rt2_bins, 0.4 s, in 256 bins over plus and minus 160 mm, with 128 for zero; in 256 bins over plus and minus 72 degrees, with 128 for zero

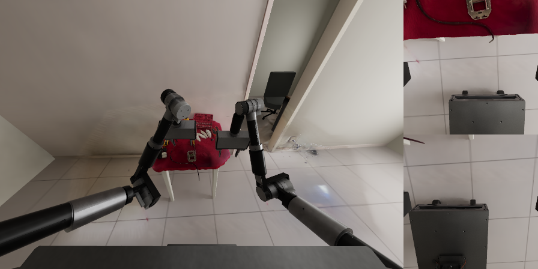R 546 -142 240, 10 0 -100, -1 -100 0, 82. L 569 102 305, 29 0 -96, 0 -100 0, 82. Base. Camera 139 1 718, 77 0 -63, 0 -100 0

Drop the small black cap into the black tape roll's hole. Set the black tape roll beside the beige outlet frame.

0 128 128 128 128 128 128 0 128 128 128 128 128 128 0 144 126 128
